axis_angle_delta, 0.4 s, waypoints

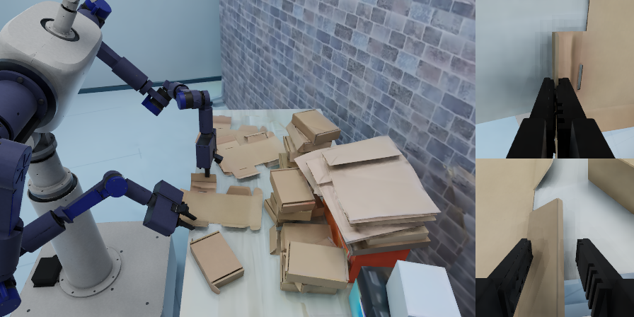R 343 -162 35, 72 1 -70, -15 -97 -18, 28. L 395 45 60, -3 -17 -98, -17 -97 17, 1. Camera 441 -903 867, 5 79 -62, 100 -7 0

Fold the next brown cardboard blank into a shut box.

right position: 0.3 1.9 -0.5; rotation: -0.27 0.76 0.59 0.1; gripper: 3.8
left gripper: 0.0
